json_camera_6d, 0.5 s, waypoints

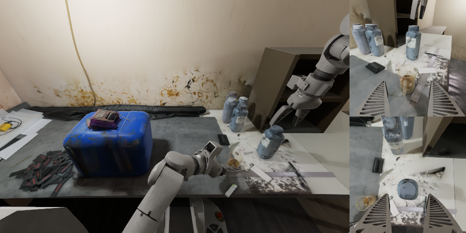R 507 31 656, -1 70 71, 100 -3 4, 99. L 248 209 656, 76 15 63, 50 47 -72, 110. Base. Camera 615, 0 -84 -54
{"right": {"position": [0.507, 0.031, 0.656], "rotation": [-0.044, -0.711, 0.702, 0.999, -0.027, 0.035], "gripper": 0.099}, "left": {"position": [0.248, 0.209, 0.656], "rotation": [0.405, -0.870, -0.282, 0.504, 0.470, -0.724], "gripper": 0.110}, "base": [0.000, 0.000, 0.000]}

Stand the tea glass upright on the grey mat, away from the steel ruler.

{"right": {"position": [0.502, 0.048, 0.685], "rotation": [-0.047, -0.721, 0.692, 0.999, -0.030, 0.037], "gripper": 0.100}, "left": {"position": [0.279, 0.219, 0.690], "rotation": [0.415, -0.866, -0.278, 0.506, 0.474, -0.721], "gripper": 0.110}, "base": [0.000, 0.000, 0.000]}
